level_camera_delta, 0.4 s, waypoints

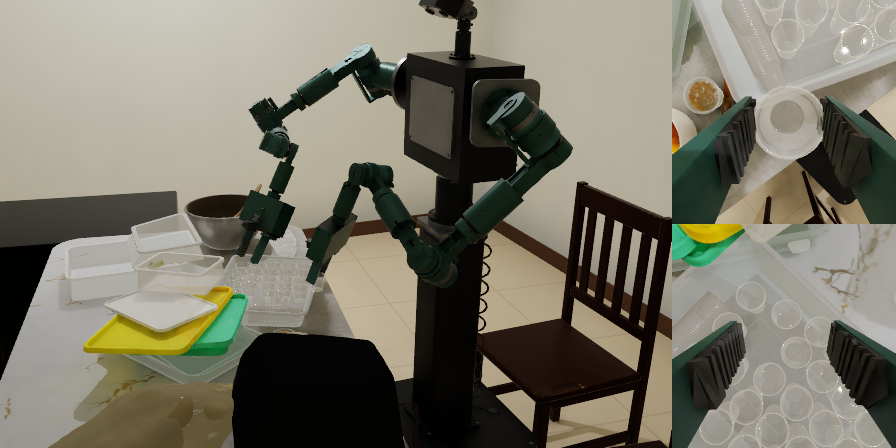R -233 749 1815, -39 86 -34, -66 0 75, 58. L -50 751 1688, -33 93 15, 42 0 91, 41. Camera 888, 0 34 94, 100 0 0

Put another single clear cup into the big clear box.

R505492509500495500501 L496492504501495500497
